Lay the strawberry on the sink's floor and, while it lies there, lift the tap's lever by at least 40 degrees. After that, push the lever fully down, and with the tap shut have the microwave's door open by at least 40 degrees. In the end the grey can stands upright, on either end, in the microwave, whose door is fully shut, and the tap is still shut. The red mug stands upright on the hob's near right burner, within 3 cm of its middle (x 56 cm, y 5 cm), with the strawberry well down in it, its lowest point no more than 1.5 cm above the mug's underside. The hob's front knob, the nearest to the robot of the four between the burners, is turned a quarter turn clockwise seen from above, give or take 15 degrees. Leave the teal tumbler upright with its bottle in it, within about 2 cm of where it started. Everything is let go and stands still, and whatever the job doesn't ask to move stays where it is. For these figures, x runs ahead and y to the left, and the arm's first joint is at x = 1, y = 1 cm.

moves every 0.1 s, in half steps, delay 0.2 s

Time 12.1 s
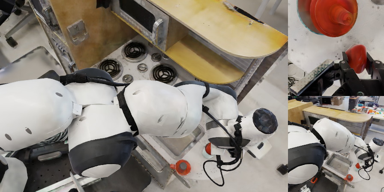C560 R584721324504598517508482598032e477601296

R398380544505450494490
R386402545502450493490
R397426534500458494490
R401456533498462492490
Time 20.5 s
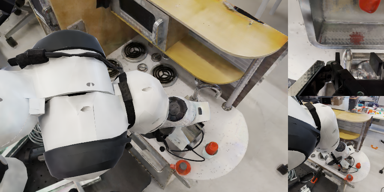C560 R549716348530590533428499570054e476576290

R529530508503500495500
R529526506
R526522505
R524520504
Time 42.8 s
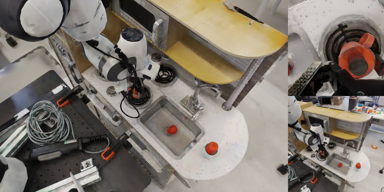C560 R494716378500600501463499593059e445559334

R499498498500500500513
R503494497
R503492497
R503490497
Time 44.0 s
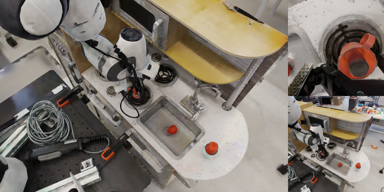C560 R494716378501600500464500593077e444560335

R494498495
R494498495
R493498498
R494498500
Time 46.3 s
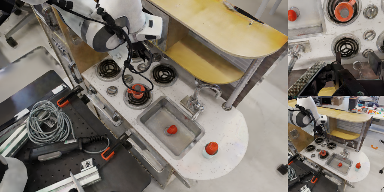C560 R501664384516597518438495579052e429528312

R526356519516468477500
R528368523516470477500
R527422530514478483500
R526470532509486489500
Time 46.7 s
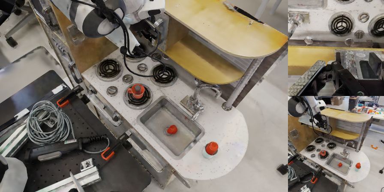C560 R505641386523593530425498566052e422520301

R524508533507492494500
R523526531505498496500
R524532533
R526534532
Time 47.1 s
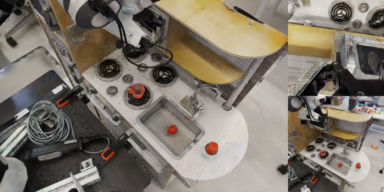C560 R507633388526590535419500559052e420519298

R526532532
R526526532
R526524534
R527524536
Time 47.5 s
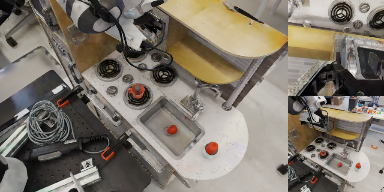C560 R507637389526590535419501559052e422520299

R525520535
R524516533
R523512531
R523508531
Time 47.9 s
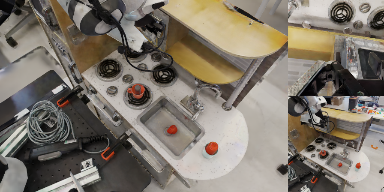C560 R508639389526590535419501559052e423521301

R521508529
R518510528
R514510521502502501460
R508508512502500501460
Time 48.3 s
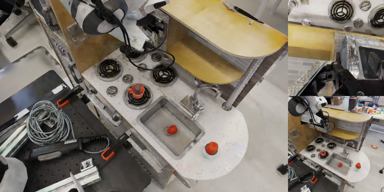C560 R509639391527589536419500559052e425521302

R502502506500500500460
R498496499500500500466
R493494498500500500476
R493494498500500500476
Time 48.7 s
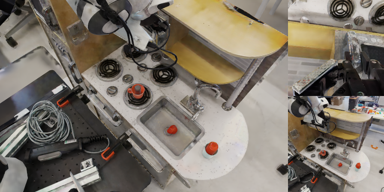C560 R511641393527589537419499559023e427523304

R493494498500500500476
R493494498
R493494498
R493494498
R493494498
R493494498
R493494498
R493494498
R493494498
R493494498
R493494498
R493494498
R493494498
R478494490
R461496480496500501490
R436496464
R411496453493500504490
R417496457493498504490
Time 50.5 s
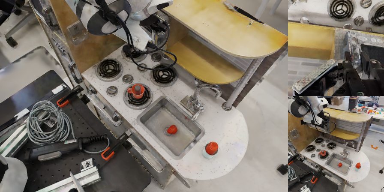C560 R510641393527589537420499559023e426523303

R413496457493496504490
R413498458493496504490
R419498465493496504490
R424498468492496502490
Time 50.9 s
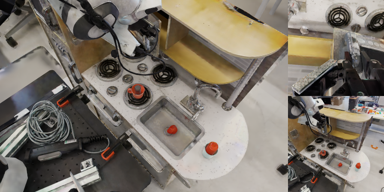C560 R502641387526590535420499561024e421520300

R437498477492494502490
R449498481494494502490
R461496488494494500531
R471496492494494500531
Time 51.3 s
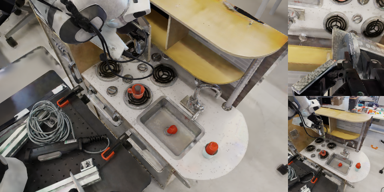C560 R495641384524591534421498561025e417518297

R475496493496494499531
R481496493496496501523
R490496486496498501510
R495496483
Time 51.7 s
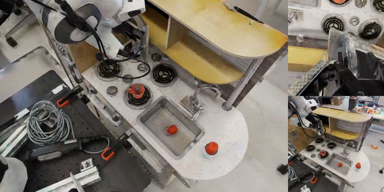C560 R492641384524591534419499559051e415517296

R491476477
R488454472
R486412473494494502500
R484378473492490502500
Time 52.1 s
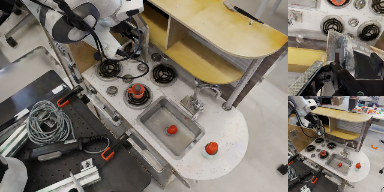C560 R491640383523591533419499559056e413516294

R495354483490484503500
R511342495488478503500
R544382514487476504460
R573428531485476506460
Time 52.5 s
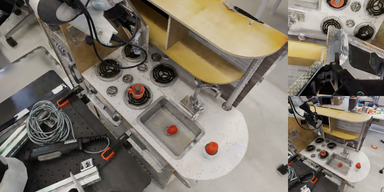C560 R488624380519593531417499556056e404514286

R597472547483478507460
R590504545487484506463
R599522555485484506479
R606528557485484506486
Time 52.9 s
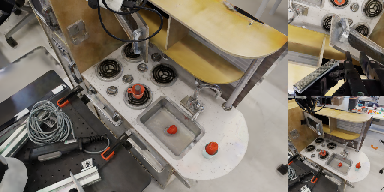C560 R492608381514595527412499547017e402513283

R615524560483482507500
R607540554483482507500
R595560548485482506500
R566586533487486504500
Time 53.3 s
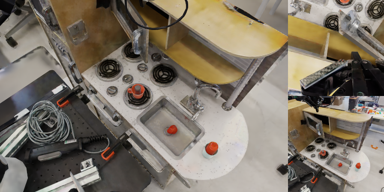C560 R502609387509597522409499541000e412516291

R542602521488488503500
R524608512490488503500
R515604510492488500500
R489580499494484500500
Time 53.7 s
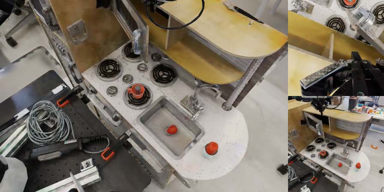C560 R508618390505599516407499536000e421519299

R463560488496480499500
R456540486497480497500
R441522477497478497500
R430508468497476497500
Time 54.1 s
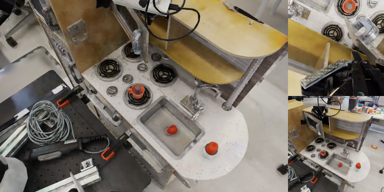C560 R504628388502599512405498530000e423521301

R418502461497474497500
R437500468499480496500
R431502470501478496500
R428504475501474496500
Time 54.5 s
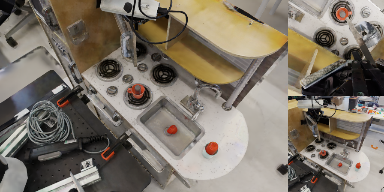C560 R494629384500599510402498520000e418518298

R420508475503470497500
R435508483503476497500
R439506491506478498500
R443504496506480498500
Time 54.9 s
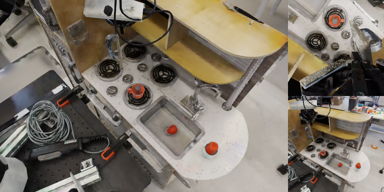C560 R483629380500600508400499509000e411515292

R446504501506482500500
R452504506506484500500
R465502508509488502500
R472502510509490502500
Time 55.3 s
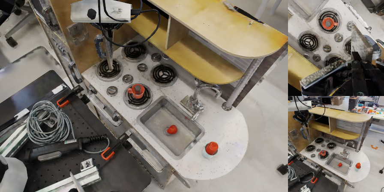C560 R475630377500600507400500499000e406514289

R478502511509492502500
R479502512506492500500
R477502513506492500500
R479502514506492500500
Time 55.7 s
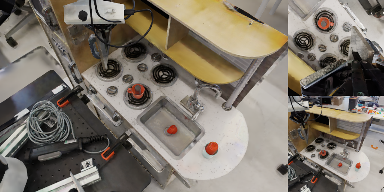C560 R471630376499600507400500495000e403514287

R481502514509492502500
R481502514509492502500
R485500513509494502500
R491500513506496500500
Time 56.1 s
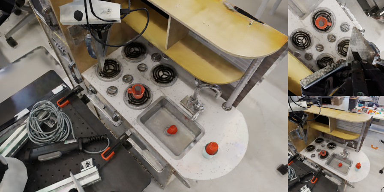C560 R468630376499600507400500492000e402513286

R494500514506498500500
R496500516506498500500
R498502515506498500500
R498502515506498500500
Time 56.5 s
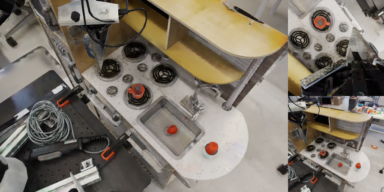C560 R467630376499600507400500491000e401513285

R498502515507498502500
R499502511
R500502506
R501502504
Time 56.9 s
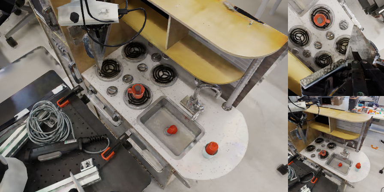C560 R466630377499600510400500490000e401513285

hold
hold
hold
hold
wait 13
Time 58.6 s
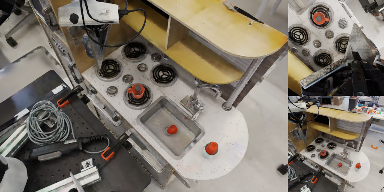C560 R466630378498599510401499490000e401513285

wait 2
R516500483502496499500
R527504465506490500500
R546510443511486501500
R556518426513482502500
R559522414513482502500
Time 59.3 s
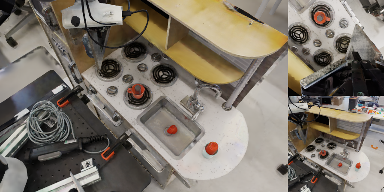C560 R468630376497599512401499487000e402513285

R539514435508488500500
R541522449511488501500
R544530464513486501500
R556544465518484503500
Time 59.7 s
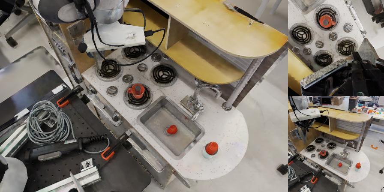C560 R478633366494598518402498478000e404513284

R549542469511488503500
R556552484511490503500
R559558504512492505500
R566564518516490506500
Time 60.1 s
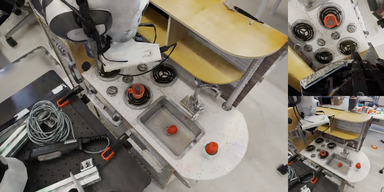C560 R484638361491596526404499471000e409514285

R557554517512492505500
R557562517512492507540
R552568522515492508540
R551574525519490509540
